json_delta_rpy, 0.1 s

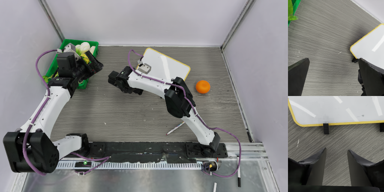R 337 28 90, 64 -43 -64, -59 -80 -5, 40. L 355 264 218, 87 -12 -48, 17 -84 51, 89. Camera -155 20 836, 50 -1 -87, 0 -100 1

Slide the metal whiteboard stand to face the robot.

{"right": {"position": {"x": 8.7, "y": 2.3, "z": -8.7}, "rotation": {"roll": 0.1, "pitch": -0.1, "yaw": 0.1}}}
